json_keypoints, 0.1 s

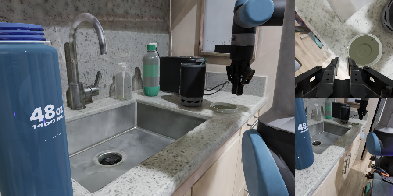R 326 -394 251, 0 1 -100, 76 -64 -1, 20. Camera 142 382 410, 59 -77 -26, -79 -61 0
{"arm": {"points": [326.7, -394.6, 371.4, 311.3, -380.8, 251.5, 341.5, -406.3, 251.2]}}

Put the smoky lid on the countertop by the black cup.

{"arm": {"points": [316.1, -387.5, 408.0, 300.8, -374.1, 288.1, 331.0, -399.5, 287.9]}}
